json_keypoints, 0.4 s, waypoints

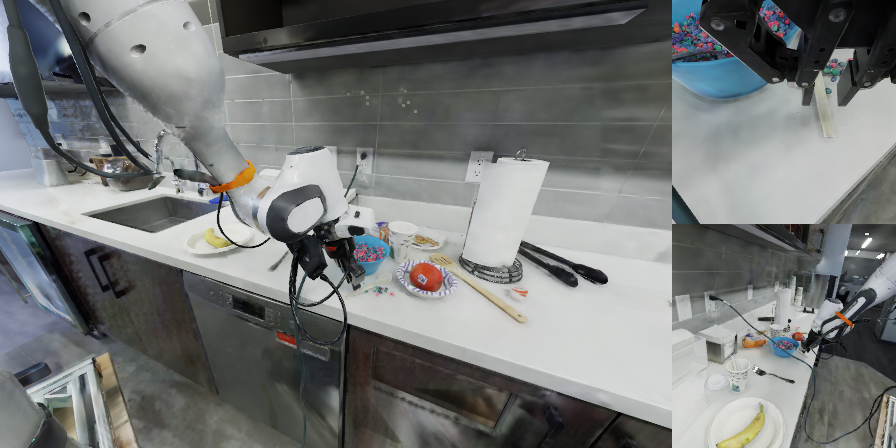R 551 -124 39, 31 -11 -94, -38 -92 -2, 27. Camera 165 -393 402, 70 59 -40, 65 -76 1
{"arm": {"points": [513.8, -111.2, 152.5, 560.1, -102.5, 39.6, 542.0, -146.3, 38.8]}}

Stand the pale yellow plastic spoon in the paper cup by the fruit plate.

{"arm": {"points": [512.7, -113.4, 123.5, 560.2, -104.8, 11.2, 545.2, -149.3, 11.2]}}
